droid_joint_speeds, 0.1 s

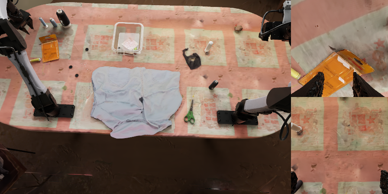R joints -14 77 99 -84 -6 -12, 275 -514 306, 47 -1 -88, -1 -100 1, 94. L joints 24 135 132 -87 3 -39, 418 646 107, 2 -4 -100, 89 -45 4, 35. Camera -266 -6 962, 35 1 -94, 4 -100 0

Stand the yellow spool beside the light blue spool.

[0.00, 0.00, 0.00, 0.00, 0.00, 0.00, 0.00, 0.19, -0.16, -0.36, 0.08, 0.27, -0.40, 0.62]
